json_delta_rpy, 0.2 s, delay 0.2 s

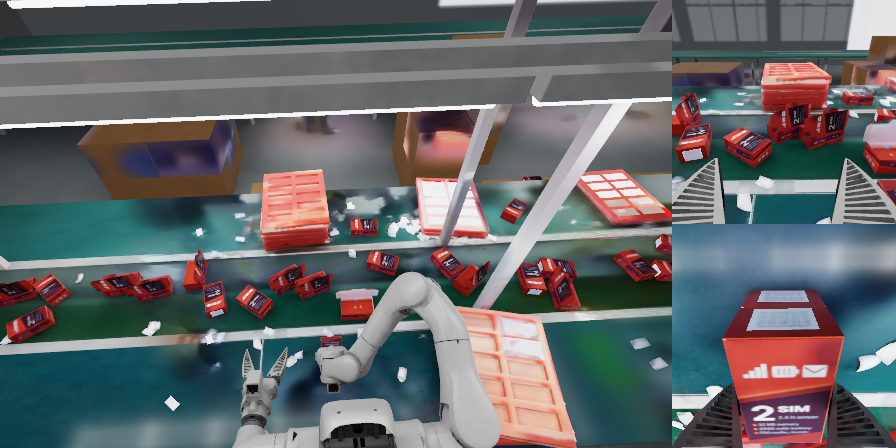R 376 39 94, 46 0 -89, 1 100 1, 95. L 343 256 231, 93 -1 -36, -1 -100 0, 119. Camera -107 34 1324, 68 -3 -73, -6 -100 -2

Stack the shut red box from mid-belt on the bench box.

{"right": {"rotation": {"roll": 0.0, "pitch": -0.5, "yaw": 0.0}, "grip": 0.98}}
